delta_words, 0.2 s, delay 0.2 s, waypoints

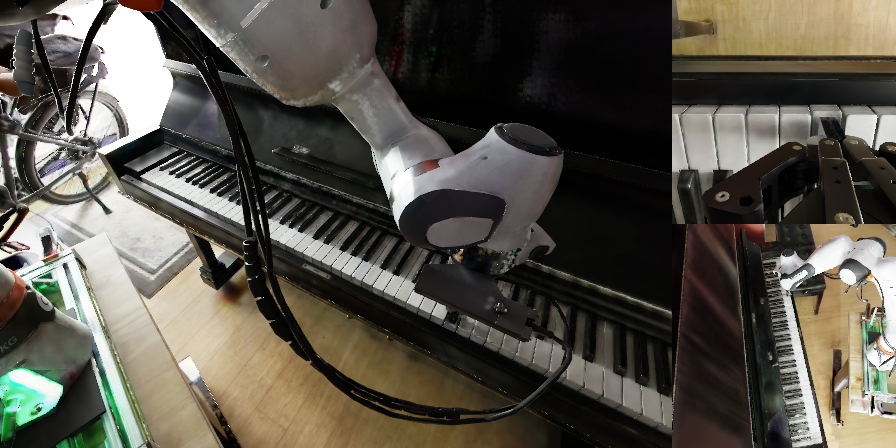R 188 523 304, -1 100 0, -85 0 53, 1. Camera 530, -3 70 72, 100 4 0

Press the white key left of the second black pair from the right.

R left 4 up 3 away 4 tipaway 0 close 1
